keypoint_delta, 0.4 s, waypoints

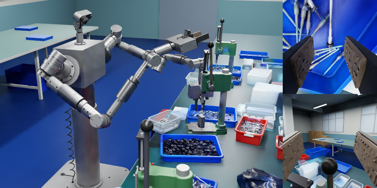R 295 291 1629, 89 -26 37, 38 0 -93, 60. L 358 795 1924, -1 100 5, -98 0 -21, 35. Base. Camera 863, 0 34 94, 100 0 0

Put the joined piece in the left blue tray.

R500500500500500500500500500 L500495501505500500496500498 B500500500
